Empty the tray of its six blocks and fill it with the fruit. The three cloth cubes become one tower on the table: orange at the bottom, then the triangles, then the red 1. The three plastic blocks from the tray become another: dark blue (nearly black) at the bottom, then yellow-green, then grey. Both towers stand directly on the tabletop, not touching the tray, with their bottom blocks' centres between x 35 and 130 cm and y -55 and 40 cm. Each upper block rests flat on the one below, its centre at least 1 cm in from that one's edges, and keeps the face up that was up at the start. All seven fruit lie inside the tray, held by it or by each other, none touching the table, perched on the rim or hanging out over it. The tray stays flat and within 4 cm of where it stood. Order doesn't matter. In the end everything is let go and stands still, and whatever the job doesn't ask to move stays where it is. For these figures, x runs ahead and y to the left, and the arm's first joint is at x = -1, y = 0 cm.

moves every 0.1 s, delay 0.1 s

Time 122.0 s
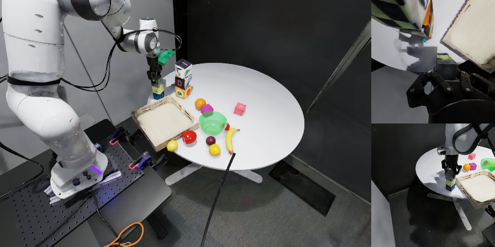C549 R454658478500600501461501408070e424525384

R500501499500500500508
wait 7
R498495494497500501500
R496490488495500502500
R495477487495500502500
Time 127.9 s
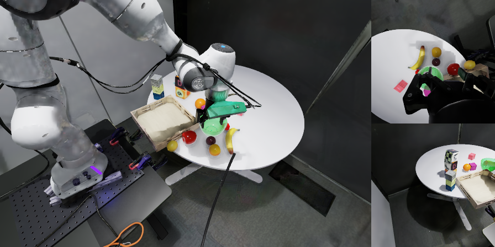C549 R529649370501600498402500481083e434515351

R516532490503507501505
R515539490503509501500
R513531492503507501500
R511533495503508501500
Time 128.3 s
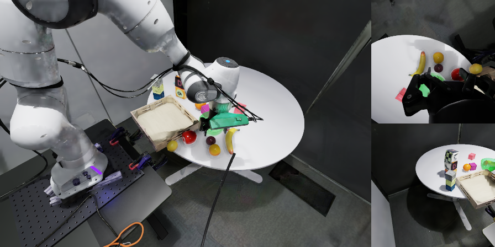C549 R532658366500600498401500487088e441519352

R509531498503508501500
R507529501503508500500
R506527501503508500500
R506521502502507500500
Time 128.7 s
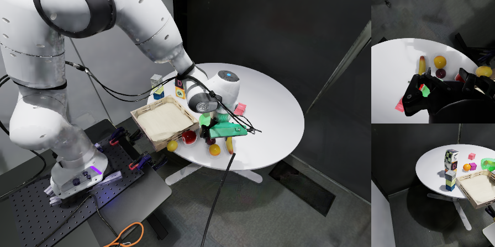C549 R534667365500600498400500493088e446524353

R505517503502505501500
R505513503503504501500
R504511504503504500500
R504510504503503500500
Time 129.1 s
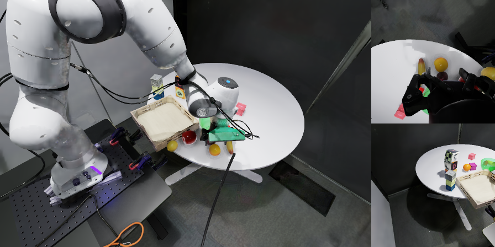C549 R534672364500600498400500496088e450527355

R503510504503503500500
R503510505503503500500
R503510505503503500500
R503507505503503501500
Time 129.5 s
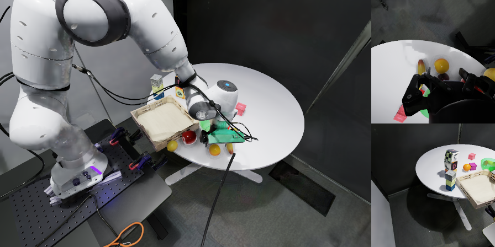C549 R534675364501600498400501497088e451528355

R503504505503502501500
R503501505503502501500
R502500505503502501500
R501499505503502501500
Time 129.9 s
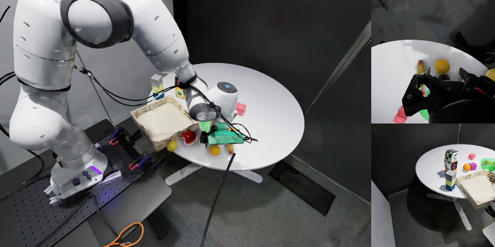C549 R535676364500600497400500497088e452529355

R501500505503502501500
R501500504503502501500
hold
hold
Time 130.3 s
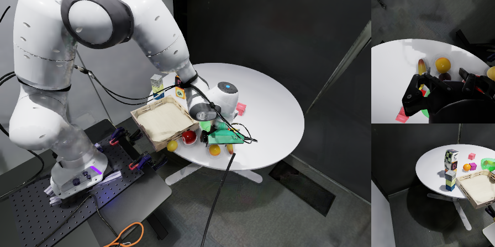C549 R535676366501600500400501500088e452529355

hold
hold
R498499500
hold
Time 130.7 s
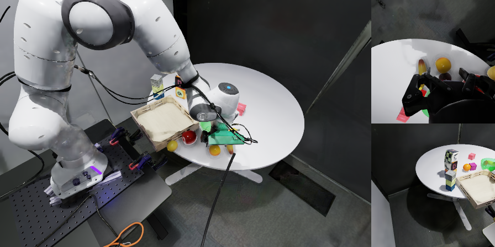C549 R535676366500600500400500500088e452529355

hold
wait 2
R502506500500500499500
R504512500
R504519500
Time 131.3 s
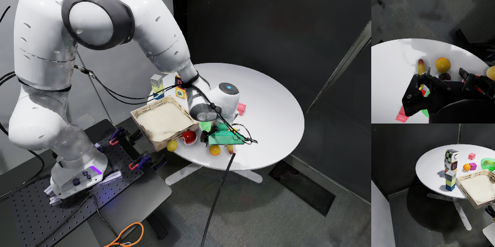C549 R535677366499600501400499499088e453530355

R505524500
R506527500
R507528500500500497500
R506524500500500497500
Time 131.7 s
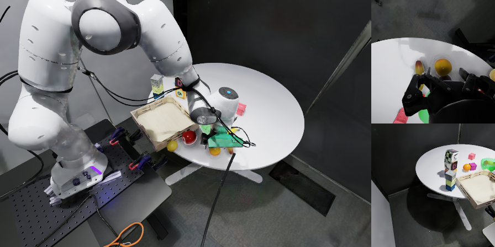C549 R534683366498600500400498499088e456533356

R505520500
R504513500
R504508499
R504504499
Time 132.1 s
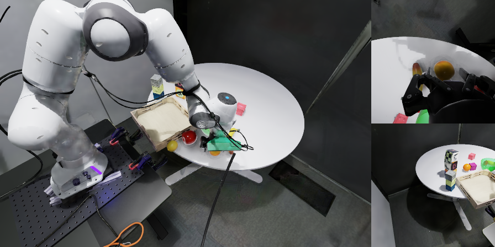C549 R534688366498600500400498499088e458536356

R504502500
R504502500500500498460
R504502500500500498460
R504502500500500498460
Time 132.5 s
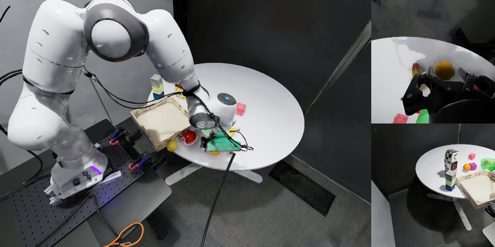C549 R534688366498600500400498499076e458536356

R504502500500500498460
R502502500500500499460
R501502500500500499460
R501502500500500499460
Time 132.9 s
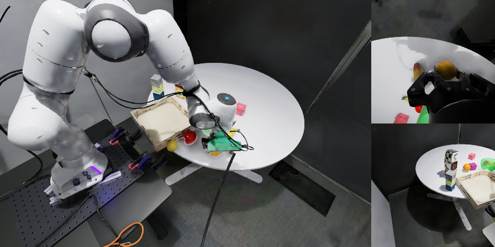C549 R535688366499600501400499499057e458536356

R501502500500500499460
R501502499500500499460
R501502500
R500502500
R501502500
R500502499
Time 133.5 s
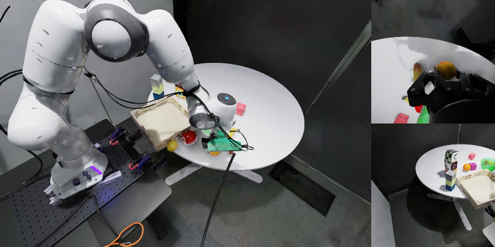C549 R535688366500600501400500499057e458536356

R495497497499500502490
R490491495499500504490
R488477494499499504490
R486463493499498505490
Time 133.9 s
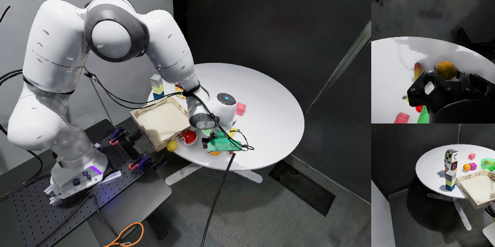C549 R535688366500600501400500499057e457535356

R477446499499496505490
R468432504498495504490
R457436511498494503490
R448446516497494503490
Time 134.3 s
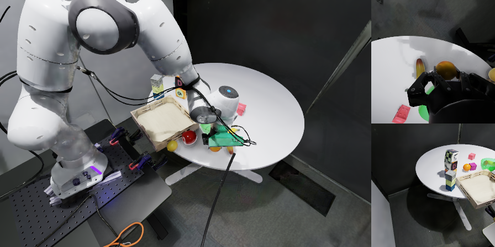C549 R533675368499600502400499496057e452529354

R443458519497494502490
R452471512497496502490
R453479512497497502490
R454482514497497501490
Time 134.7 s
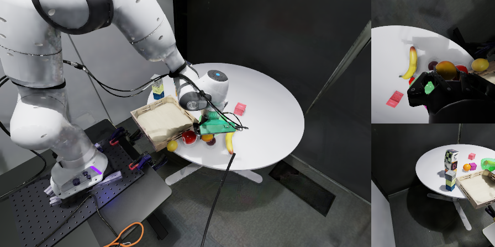C549 R522667375498600502401498489057e442520354

R452484518497497500490
R461485515497498500490
R460486517497498499490
R459487518498498499490
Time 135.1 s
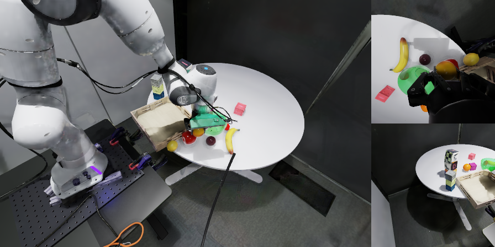C549 R512666381497600502401497486057e436517355

R455488521498497499490
R462488515498498499490
R461489516498498498490
R460490517498497498490
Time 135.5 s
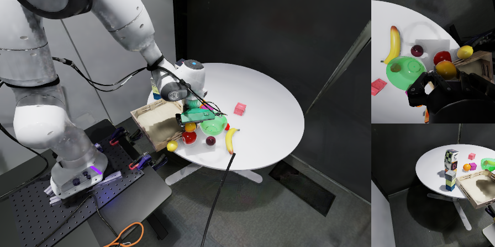C549 R503666387497600502402498483057e432515356

R456492520498497498490
R463491516498498499490
R464498516498498499490
R465504516498497498490
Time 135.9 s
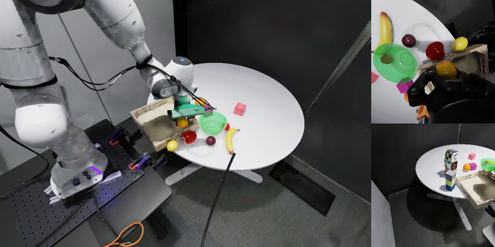C549 R493666395498600502402499479057e428513358

R462510518498497498490
R469508512498498499490
R478517506498498499490
R489523500
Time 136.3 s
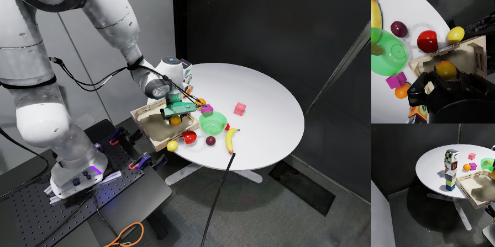C549 R484670401499600502403500475057e428514360

R494528497498499499490
R495528498
R495523499498498500490
R497518500
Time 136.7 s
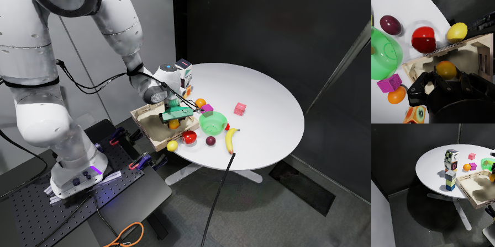C549 R483678400500600502403501474057e432517364

R499513501
R501510501
R501509501
R501508501
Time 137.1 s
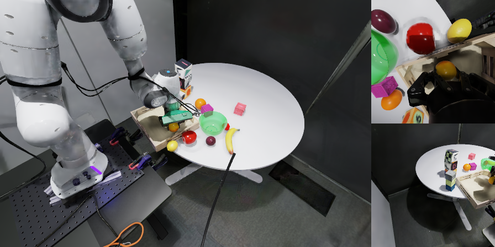C549 R482682400500600502403501474057e436520366

R500508501
R500508500
R500505500
R500502500
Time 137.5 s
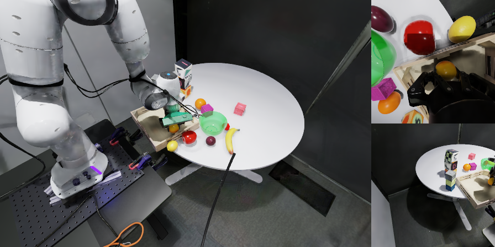C549 R482685400500600501403501474057e437522368

hold
R500498500
R500497499
R500498498
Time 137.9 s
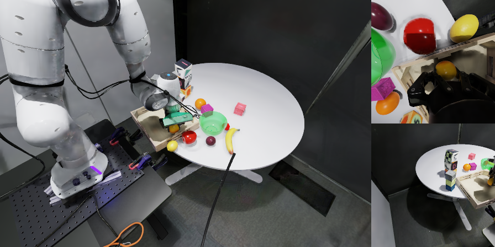C549 R483686401500600501404501472057e438523368

R500498498
R500498497
R499498497
R499498498
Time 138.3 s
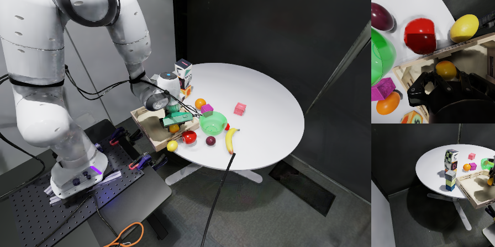C549 R483686400501600501404501473057e438523368

R499498499
R499498500
R499498501
R499498501
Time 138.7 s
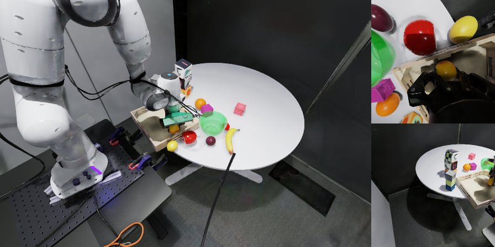C549 R483686400500600500404500473057e438523368

R499498501
hold
hold
hold
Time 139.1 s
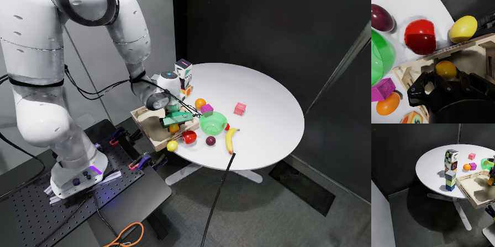C549 R483685400500600500404500473057e438522368

hold
hold
hold
R499500499500500500517
R499500499500500500517
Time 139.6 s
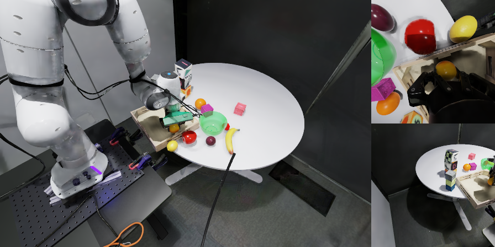C549 R483685400500600500404500473057e438522368

R499500499500500500517
R499500499500500500511
hold
hold
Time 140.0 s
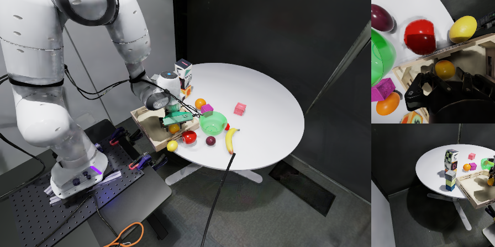C549 R483685400500600500404500473073e437522368

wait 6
R495495497499500502500
R490490493497500504500
R490475493497500504500
R492462494498500503500
R506449493499503502500
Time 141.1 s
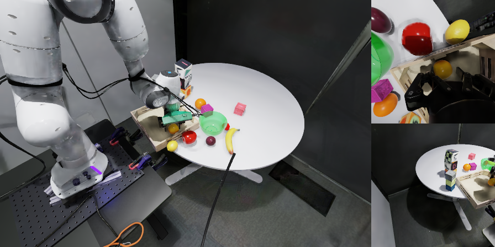C549 R480681399496600498404496473073e434519365

R519441491500505501500
R532450488500507500500
R540463487501507500500
R546476487501507500500
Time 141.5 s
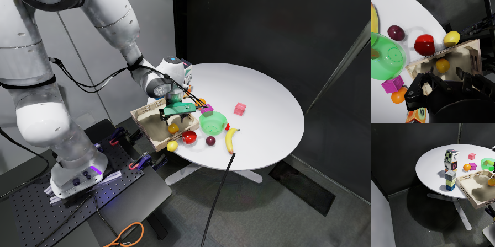C549 R487665396497600498402496478073e426513358

R538489491501504501500
R540496492501503501500
R543500492501503501500
R550502492501504501500
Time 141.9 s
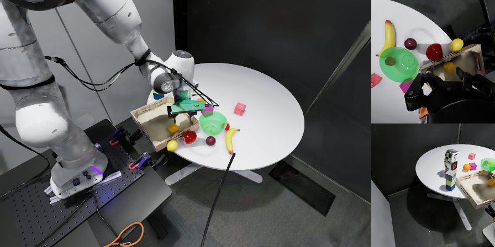C549 R497660392498600498401498484073e426512355

R544505493501503501500
R546507493501503501494
R547509494501503501494
R552509493501503501500
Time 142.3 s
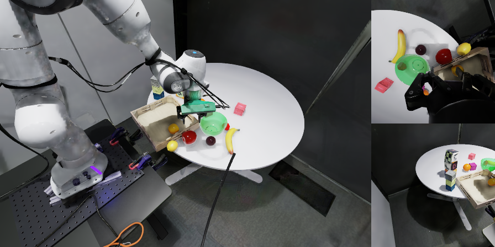C549 R509659389499600498401499489067e430514355

R545510495502502502500
R546511494502503502500
R548511494502503502500
R552511493502504501500
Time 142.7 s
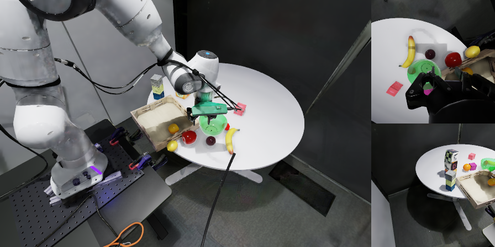C549 R519658386500600498400500493067e435517356

R545511496502503501500
R547512495503503502500
R548513495503503502500
R553513493503504502500
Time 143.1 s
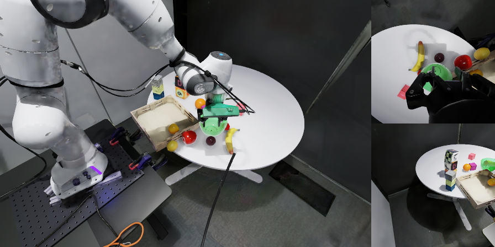C549 R532658382501600498400501498067e441521357

R546513495503503501500
R547516494503503502494
R548518494503503502494
R552519493502504502495
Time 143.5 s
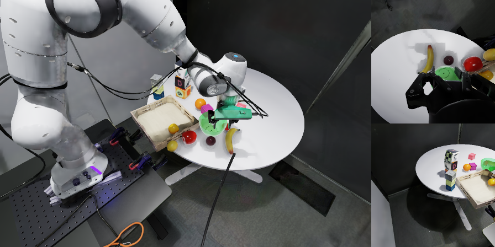C549 R544657379502600498400502503061e448526357

R543519495503503502500
R532532499503503502500
R521542502503502502500
R515547504503502502500
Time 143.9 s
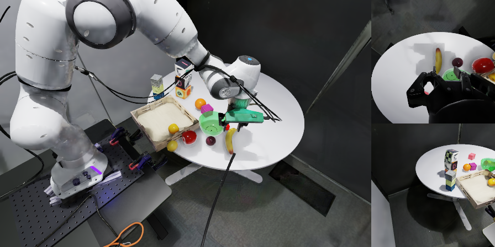C549 R553659376502600498400502506061e453531357

R513546505503502502500
R514538505503502501500
R514533505504502500500
R513529505504502499500
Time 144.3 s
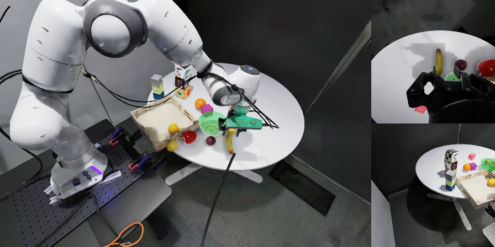C549 R553669376499600497400499507061e457536359

R512527505504502499500
R510526505504502499500
R510526505504502499500
R510526505504501499500
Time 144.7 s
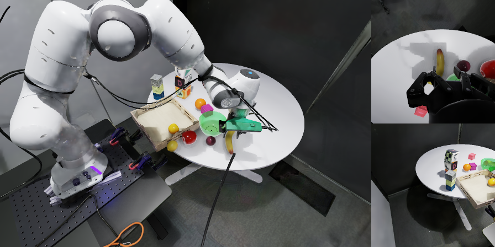C549 R554672376499600497400499508061e459538359

R509526505504501499500
R509524505504501499500
R509521506504501499500
R509518506504501499500
